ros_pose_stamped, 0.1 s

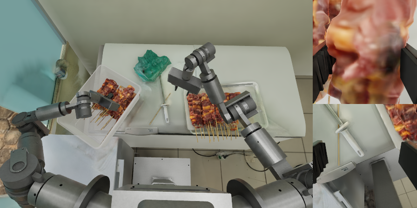R 490 -84 315, 0 0 -100, -44 -90 0, 62. L 466 311 147, 17 -32 -93, -50 -84 20, 48. Camera 72 42 1310, 32 1 -95, 2 -100 0
right_pose: {position: {x: 0.4901, y: -0.0839, z: 0.3153}, orientation: {x: -0.975, y: 0.224, z: 0.000, w: 0.001}}
right_gripper: {position: 0.0617}
left_pose: {position: {x: 0.4661, y: 0.3111, z: 0.1473}, orientation: {x: 0.951, y: -0.247, z: 0.127, w: 0.136}}
left_gripper: {position: 0.0485}

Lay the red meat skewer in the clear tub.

right_pose: {position: {x: 0.4901, y: -0.0839, z: 0.3153}, orientation: {x: -0.975, y: 0.224, z: 0.001, w: 0.001}}
right_gripper: {position: 0.0613}
left_pose: {position: {x: 0.4544, y: 0.3109, z: 0.1079}, orientation: {x: 0.950, y: -0.248, z: 0.125, w: 0.142}}
left_gripper: {position: 0.0420}
